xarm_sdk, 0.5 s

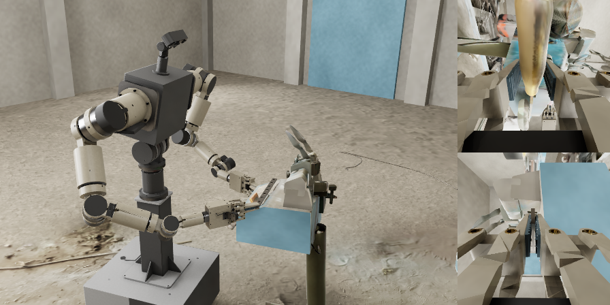R 543 -306 888, 70 71 0, 0 0 -100, 4. L 442 86 764, 87 -49 3, 0 6 100, 26. Camera 983 -1730 1634, -33 88 -34, 94 35 0
right.set_servo_cartesian([543.4, -306.1, 887.6, -90.0, -0.3, -44.4])
right.set_gripper_position(47)
left.set_servo_cartesian([442.3, 85.8, 764.0, 88.4, 3.1, 60.5])
left.set_gripper_position(293)

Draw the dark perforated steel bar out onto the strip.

right.set_servo_cartesian([560.2, -304.5, 882.9, -89.9, -0.3, -44.4])
right.set_gripper_position(0)
left.set_servo_cartesian([442.3, 84.8, 763.1, 88.6, 2.7, 60.5])
left.set_gripper_position(470)
